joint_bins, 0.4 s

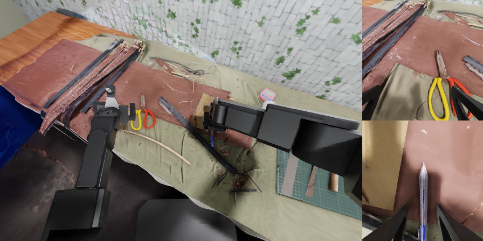R joints -42 15 80 -60 -85 -51 48, 545 -121 12, 1 0 -100, -16 -99 0, 42. L joints 5 -8 1 86 0 0 -35, 598 270 135, 82 9 -56, 2 -99 -13, 99. Torso joints 0. Base. Camera 216 25 665, 50 0 -86, -2 -100 0

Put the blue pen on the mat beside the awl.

127 128 128 129 128 128 128 0 128 128 128 128 128 128 128 253 128 128 128 128
